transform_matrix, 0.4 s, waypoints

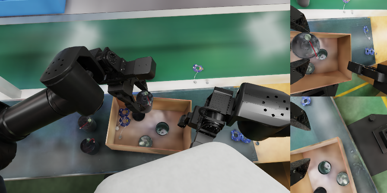R 281 -150 185, 1 0 -100, 44 90 0, 65. L 389 13 236, -9 -48 -87, -98 19 0, 58. Camera 148 28 861, 38 -2 -93, -7 -100 0
right matrix: -0.896 0.445 0.005 0.281 0.445 0.896 -0.001 -0.150 -0.005 0.001 -1.000 0.185; gripper: 0.065
left matrix: -0.169 -0.981 -0.091 0.389 -0.857 0.192 -0.479 0.013 0.487 -0.003 -0.873 0.236; gripper: 0.058

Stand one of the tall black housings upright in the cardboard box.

right matrix: -0.834 0.552 0.000 0.277 0.552 0.834 0.000 -0.210 0.000 0.000 -1.000 0.167; gripper: 0.064
left matrix: -0.268 -0.953 -0.145 0.340 -0.833 0.304 -0.462 0.000 0.485 -0.003 -0.875 0.235; gripper: 0.051
